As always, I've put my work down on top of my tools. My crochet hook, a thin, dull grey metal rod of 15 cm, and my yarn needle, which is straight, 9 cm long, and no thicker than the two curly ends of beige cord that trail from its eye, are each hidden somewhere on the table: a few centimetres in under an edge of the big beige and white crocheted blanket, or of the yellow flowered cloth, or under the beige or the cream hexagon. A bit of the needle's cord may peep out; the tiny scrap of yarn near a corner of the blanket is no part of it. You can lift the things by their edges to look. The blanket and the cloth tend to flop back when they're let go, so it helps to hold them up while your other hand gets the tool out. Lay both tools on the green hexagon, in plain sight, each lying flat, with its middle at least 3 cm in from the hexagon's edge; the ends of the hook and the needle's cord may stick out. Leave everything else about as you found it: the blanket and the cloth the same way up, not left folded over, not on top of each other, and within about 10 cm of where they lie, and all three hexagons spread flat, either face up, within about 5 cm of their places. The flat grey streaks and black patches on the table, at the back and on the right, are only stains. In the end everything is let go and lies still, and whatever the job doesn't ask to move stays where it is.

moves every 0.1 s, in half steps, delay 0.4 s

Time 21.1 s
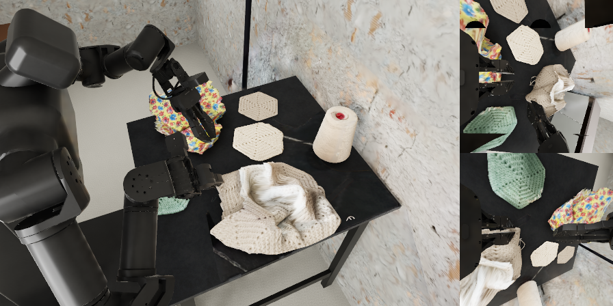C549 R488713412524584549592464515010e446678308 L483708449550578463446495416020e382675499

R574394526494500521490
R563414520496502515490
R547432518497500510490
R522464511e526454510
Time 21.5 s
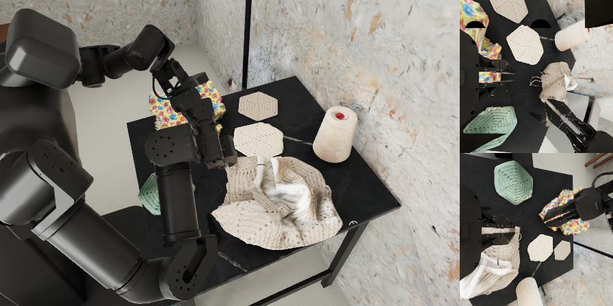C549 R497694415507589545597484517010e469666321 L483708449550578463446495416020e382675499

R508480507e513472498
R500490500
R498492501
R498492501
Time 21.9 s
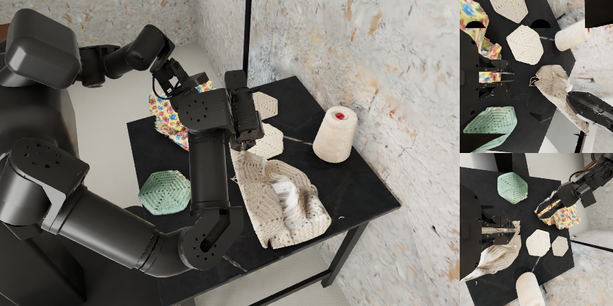C549 R507681418497591541599496516009e480653329 L483708449550578463446495416020e382675499

R498492501
R499494502
hold
hold
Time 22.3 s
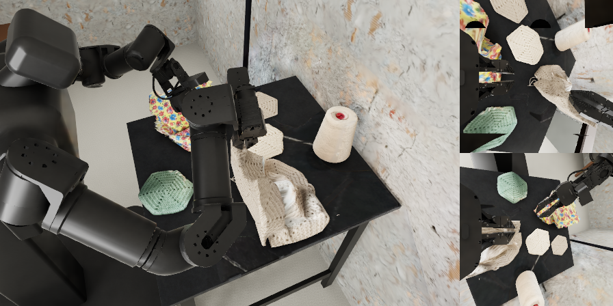C549 R508680418497591541599496516009e481650328 L483708449550578463446495416020e382675499

hold
hold
R515490504
R533480508501500498491
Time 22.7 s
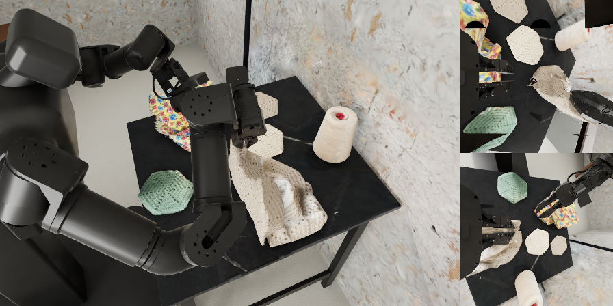C549 R508679419497591541598495517009e482650328 L483708449550578463446495416020e382675499

R554468514502502494491
R562460516504502495491
R568456518504502493491e521450508
R570456516502502492491e521442506
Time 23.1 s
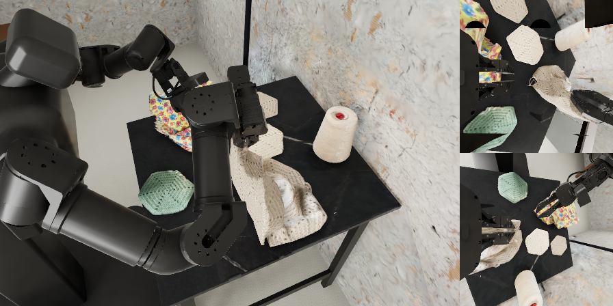C549 R508679419497591541598496517009e482649329 L483708449550578463446495416020e382675499

R574454511500502492491
R573458513500502492492
R559466513502500494492
R549470512e509460511
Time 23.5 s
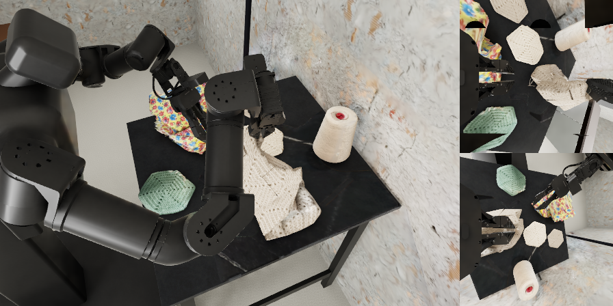C549 R521671422500591543598492517009e485643332 L483708449550578463446495416020e382675499

R529482506e507470504
R515488500
R507498498
R505500497
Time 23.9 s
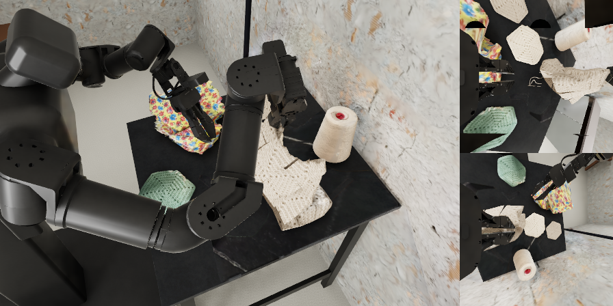C549 R533664425503590543598488517009e487635335 L483708449550578463446495416020e382675499

R504500499
R504500499
R504500499
hold
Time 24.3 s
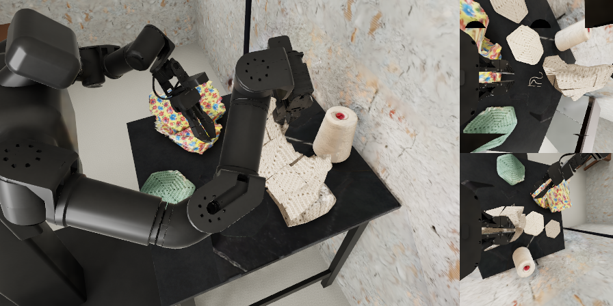C549 R535662425503590543598488517009e488632336 L483708449550578463446495416020e382675499

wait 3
L512506481502502501500
L525512464504504501500
L545524430505510504500
L561534411508512502500
L567536397508514502500
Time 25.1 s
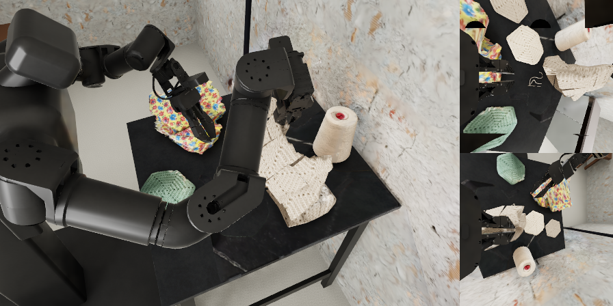C549 R536663425504590543598488517009e488632336 L484708448550578463446495416020e383675498

L567536399507514504500e600480458
L553528424507512504500e579476471
L539520453506508502500
L517510476
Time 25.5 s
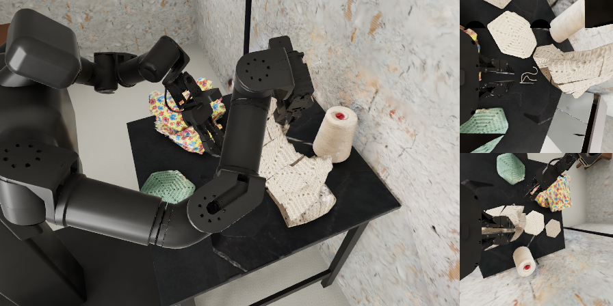C549 R536663425504590543598488517009e488632336 L494713435547581464441498419020e397676492

L503504488
hold
hold
hold
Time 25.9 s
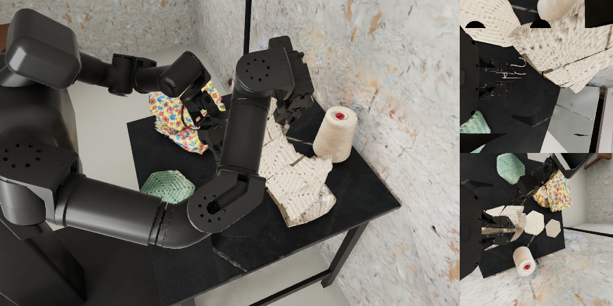C549 R536663425504590543598488517009e488632336 L503718421543583464436500423020e411674485

L509516492
L517532484
L513538483
L513532485
L509522490
L504514493e507490504
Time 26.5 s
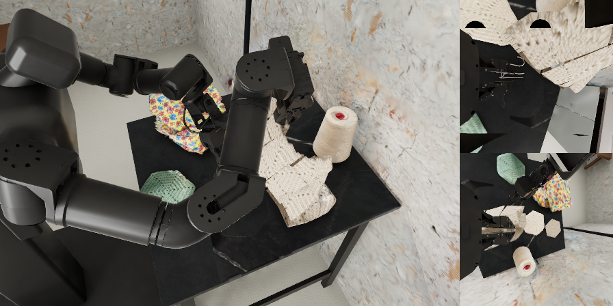C549 R536663425504590543598488517009e488632336 L504719420543582464436500423020e411674485

L503508497e507488510
L505506504
L502504501502500501480
L500504500502500501480
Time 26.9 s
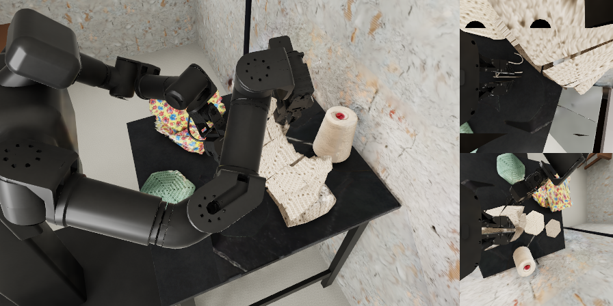C549 R536663425504590543598488517009e488632336 L507726416543583463435499424020e413674482

L496504499500500500487
L496504499
L496504499
L496504501
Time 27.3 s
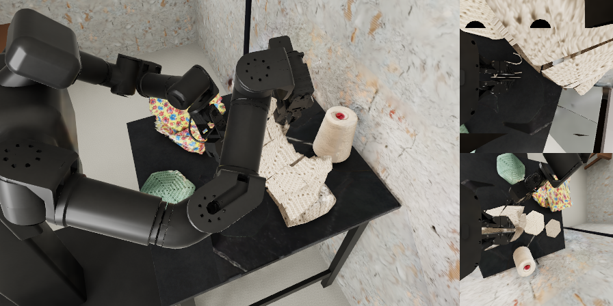C549 R536663425504590543598488517009e488632336 L508726417543583464436500423014e414673483

L493482504
L490462507
L495444509
L497438512
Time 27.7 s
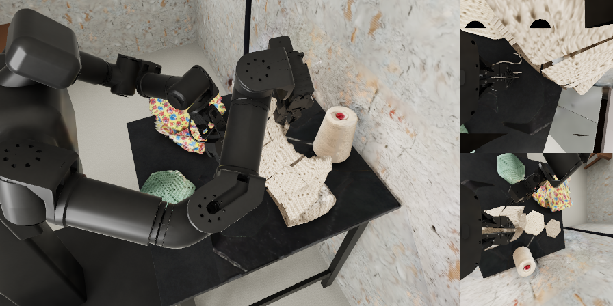C549 R536663425504590543598488517009e488632336 L508726416543582464436500424001e414673483

L502458509e508482515
L507480504e507486512
L507496506
hold
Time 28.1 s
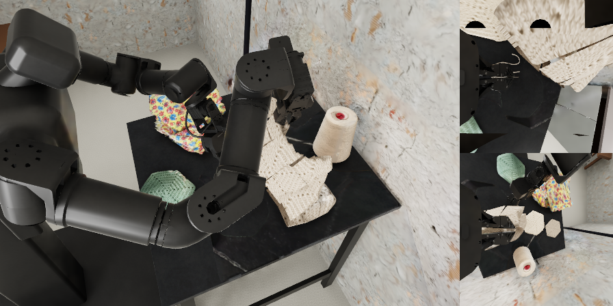C549 R536663425504590543598488517009e488632336 L505721417542583464435499424001e414672484

L504496501
L504496501
L502496501
hold
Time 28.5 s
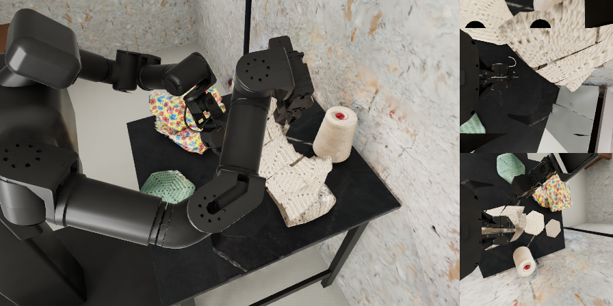C549 R536663425504590543598488517009e488632336 L505717418543583464436500424001e415670486

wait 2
L482498499500504500499
L464498496500508500499
L426502491500516500499
L396504486499520502499
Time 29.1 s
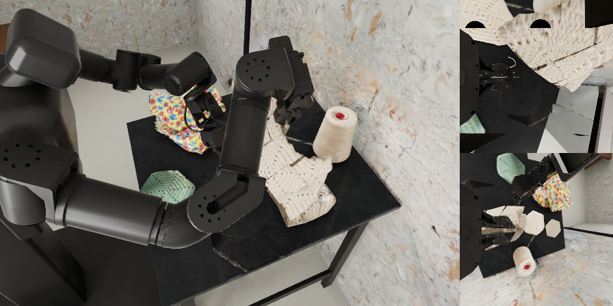C549 R536663425504590543598488517009e488632336 L505716418543583464436500424002e414670486

R479510494501500498492e498500479 L380504484499524502499e444488557
R457520490501500496491e495510465 L376502483500524500499e442478558
R432532482499500496492 L379502488502524501499
R416544480501498496492 L378502483500526500499
